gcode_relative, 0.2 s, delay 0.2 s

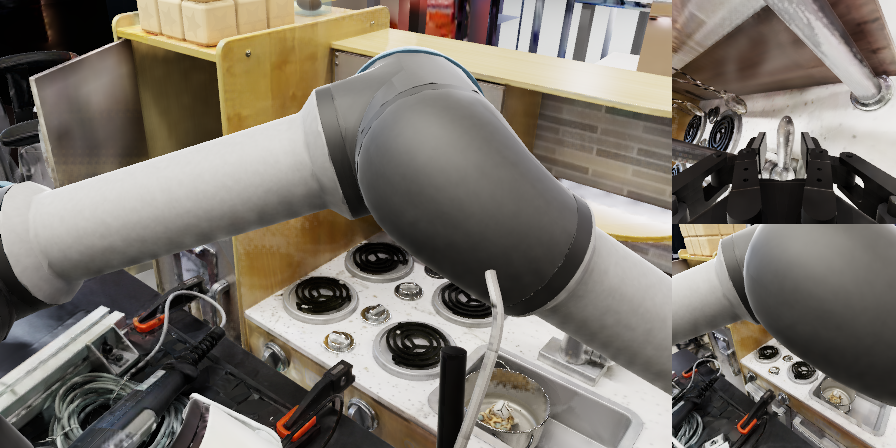R 788 -312 80, 43 70 -57, 26 -70 -67, 32. Camera -23 -475 656, 63 60 -49, 69 -73 0

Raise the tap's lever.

G91 G1 X0.0 Y-0.5 Z0.1 A-0.2 B0.0 C0.0 S32.4
